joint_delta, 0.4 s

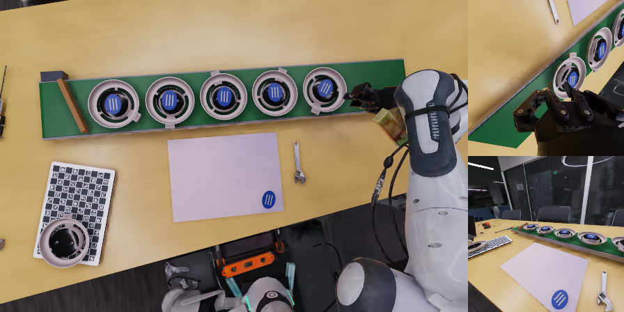R joints -27 33 -7 -88 36 118 -18, 648 -289 114, 26 38 -89, 49 74 45, 39. Camera 459 171 893, 5 -10 -99, -8 -99 9

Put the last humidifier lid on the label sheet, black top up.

R542321513273496543484501
